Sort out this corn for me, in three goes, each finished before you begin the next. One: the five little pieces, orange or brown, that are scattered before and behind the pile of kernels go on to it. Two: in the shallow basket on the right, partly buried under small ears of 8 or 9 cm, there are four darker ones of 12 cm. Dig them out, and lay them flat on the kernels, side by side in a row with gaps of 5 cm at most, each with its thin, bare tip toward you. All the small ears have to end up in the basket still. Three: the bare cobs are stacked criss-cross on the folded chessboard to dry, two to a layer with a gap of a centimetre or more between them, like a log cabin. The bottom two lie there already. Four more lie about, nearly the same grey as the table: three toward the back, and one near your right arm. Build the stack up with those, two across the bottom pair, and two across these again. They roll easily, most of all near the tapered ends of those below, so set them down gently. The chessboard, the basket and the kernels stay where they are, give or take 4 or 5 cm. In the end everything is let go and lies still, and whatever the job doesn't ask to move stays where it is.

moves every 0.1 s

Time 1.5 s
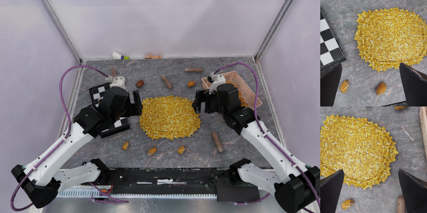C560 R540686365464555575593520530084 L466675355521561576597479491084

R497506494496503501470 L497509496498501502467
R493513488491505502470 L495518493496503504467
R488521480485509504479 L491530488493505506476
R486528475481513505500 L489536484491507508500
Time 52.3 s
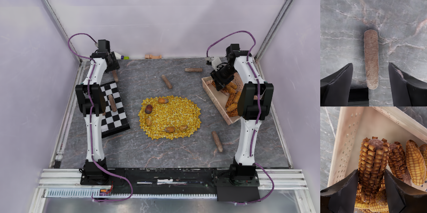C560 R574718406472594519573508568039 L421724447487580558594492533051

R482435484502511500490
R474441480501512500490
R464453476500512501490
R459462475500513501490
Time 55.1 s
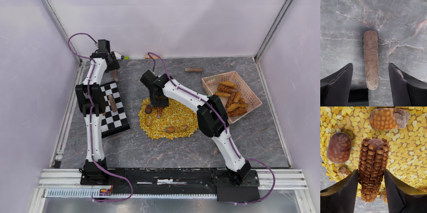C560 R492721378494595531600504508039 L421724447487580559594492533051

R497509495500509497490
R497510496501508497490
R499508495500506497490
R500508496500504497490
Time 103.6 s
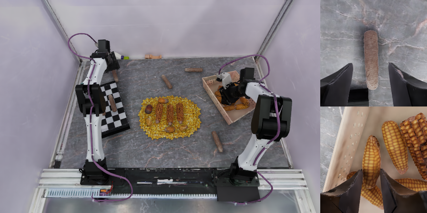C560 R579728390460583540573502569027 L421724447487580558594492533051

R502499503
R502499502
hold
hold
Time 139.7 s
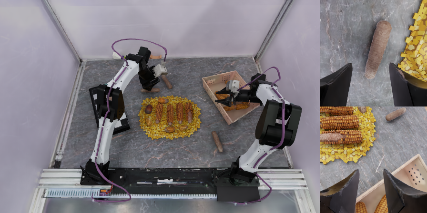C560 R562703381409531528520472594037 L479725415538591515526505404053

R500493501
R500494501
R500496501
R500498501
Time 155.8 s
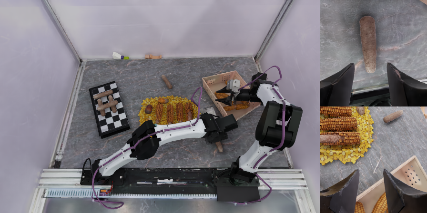C560 R562701381409530529520470593037 L562724334527590534592466519046

L502500504504497500500
L502500503503498499500
L502500502
hold
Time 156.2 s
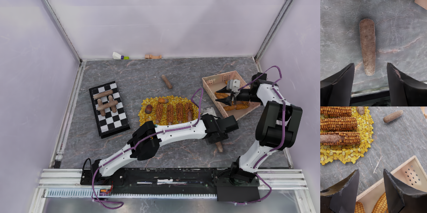C560 R562701381409530529520470593037 L562724335526589537592465520046

hold
hold
hold
hold
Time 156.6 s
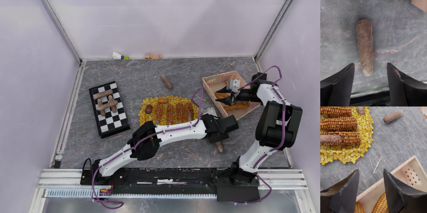C560 R562701381409530529520470593037 L563724335527588538591464520046

L498502499
L497502499
L498500499
L499497500
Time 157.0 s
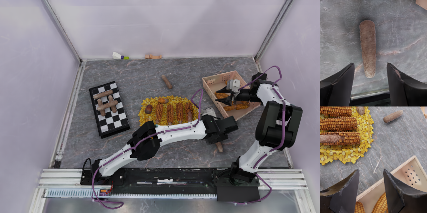C560 R562701381409530529520470593037 L562725335526589538591465520046

L501495500
L501496500
L501496499
L501496499
L501496499
L501496500
L501496500
L501496500
L501501498499500500500
L502507497
L502513497499499501500
L502518498
L502522498
L502527498
L500531497499499503500
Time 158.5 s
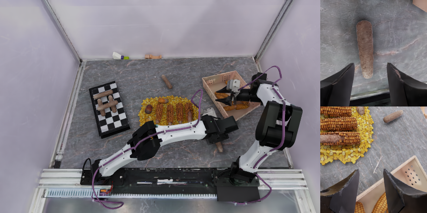C560 R562701381409530529520470593037 L564726335527588538591463520046

L499534497498499504500
L499535497498499504500
L499536497498499504500
L499535497498499504500
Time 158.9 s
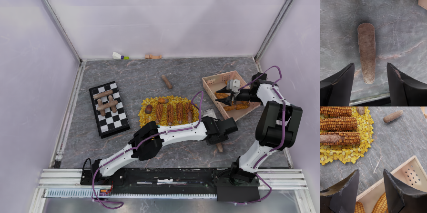C560 R562701381409530529520470593037 L564729336527589538591464521046

L498535497498499504500
L497532496499499504500
L497528496499499504500
L496525496499499504500
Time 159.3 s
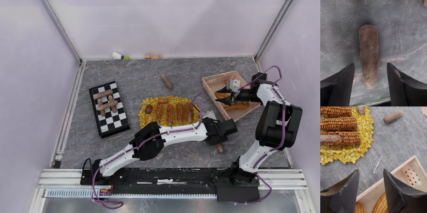C560 R562701381409530529520470593037 L564732335526589538591464521046

L497523497499500504500
L497523497499500504463
L496523498499500504463
L497520497499500503473
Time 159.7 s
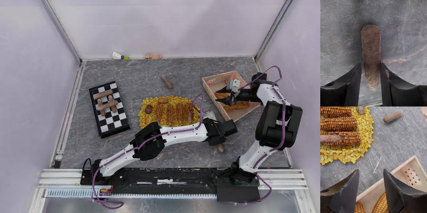C560 R562701381409530529520470593037 L564733335526589538591465521025

L497517498499500503485
L497517498499500503485
L497517498499500503485
L497502498499500502490
L497488498500500501490
L497474498500500500490
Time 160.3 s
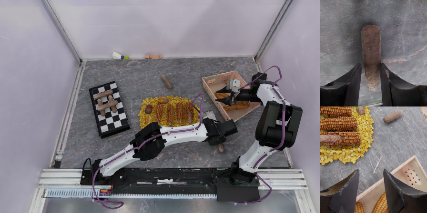C560 R562701381409530529520470593037 L564733335526589538591465521025

L497460498500500499490
L495447499501502498490
L495436501502504496490
L483435506502507497490
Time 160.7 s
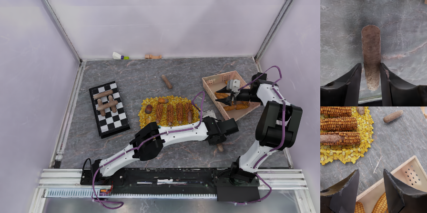C560 R562701381409530529520470593037 L563729334524590537592467521025

L474432510503510496490
L465435514503513496490
L457447520503513497490
L458459526504514496490
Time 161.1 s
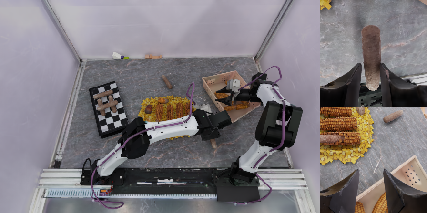C560 R562701381409530529520470593037 L554718335526590535594467513025

L459469526505514496490
L461473522505516496490
L464471521505516495490
L466468522506516494490
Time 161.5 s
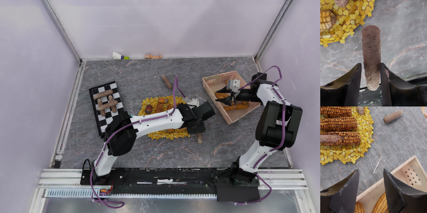C560 R562701381409530529520470593037 L538716342528590533595470501025

L465468523507516494490
L463469523507516495490
L462471522507516496490
L462473521507516496490
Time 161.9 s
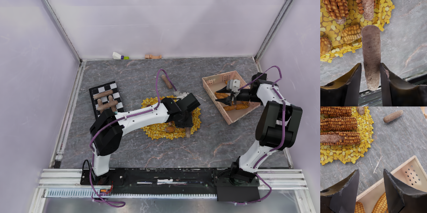C560 R562701381409530529520470593037 L526713348531589532595470490025

L461475520507516497490
L460476520507517498490
L460476520507517498490
L460477520507517498490
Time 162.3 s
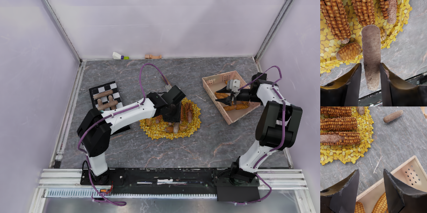C560 R562701381409530529520470593037 L513711354533589531594473478025

L459478519507517499490
L459478518507517499490
L458479517507517500490
L456481515506517501490
